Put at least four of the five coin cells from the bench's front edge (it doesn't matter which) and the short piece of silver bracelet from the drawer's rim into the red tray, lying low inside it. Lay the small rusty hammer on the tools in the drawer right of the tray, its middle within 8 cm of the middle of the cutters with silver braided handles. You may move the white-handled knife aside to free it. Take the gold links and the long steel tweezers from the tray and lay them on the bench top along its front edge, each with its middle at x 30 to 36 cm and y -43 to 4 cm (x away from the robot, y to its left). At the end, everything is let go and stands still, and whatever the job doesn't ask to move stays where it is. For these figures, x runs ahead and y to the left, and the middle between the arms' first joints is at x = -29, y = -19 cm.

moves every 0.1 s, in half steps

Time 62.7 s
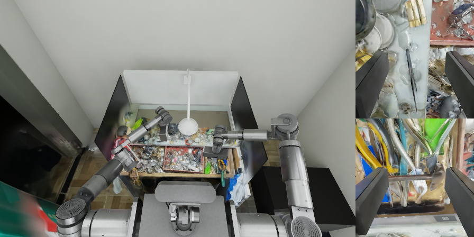C551 R564778383510598517403506521041e622662356 L481772422507600503497503400041e422713363

hold
hold
hold
hold
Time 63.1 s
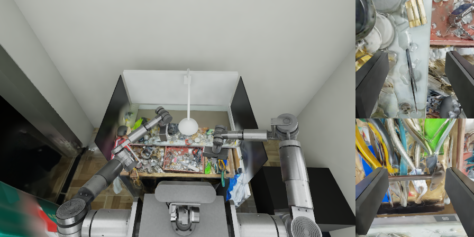C551 R564778383510598517403506521041e622662356 L481772422507600503497503400041e422713363

done
